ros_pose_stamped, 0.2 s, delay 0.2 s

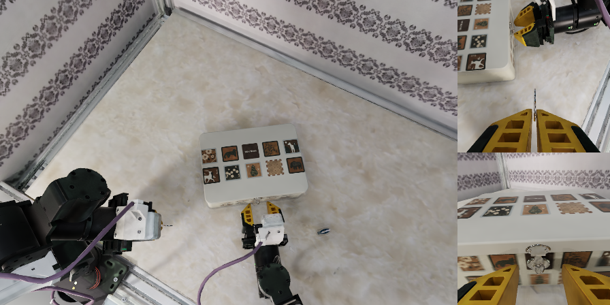R 299 1 58, 81 57 -16, 57 -82 -1, 37. L 149 161 168, 37 -61 -70, -86 -51 -1, 1. Camera 164 12 752, 30 16 -94, 49 -87 1
right_pose: {position: {x: 0.2992, y: 0.0013, z: 0.0584}, orientation: {x: -0.728, y: -0.227, z: -0.616, w: 0.196}}
right_gripper: {position: 0.0367}
left_pose: {position: {x: 0.1487, y: 0.1606, z: 0.1684}, orientation: {x: 0.802, y: -0.456, z: 0.339, w: 0.186}}
left_gripper: {position: 0.0012}

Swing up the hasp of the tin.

right_pose: {position: {x: 0.3037, y: 0.0075, z: 0.0532}, orientation: {x: -0.730, y: -0.238, z: -0.609, w: 0.200}}
right_gripper: {position: 0.0362}
left_pose: {position: {x: 0.1487, y: 0.1605, z: 0.1684}, orientation: {x: 0.801, y: -0.456, z: 0.339, w: 0.186}}
left_gripper: {position: 0.0000}
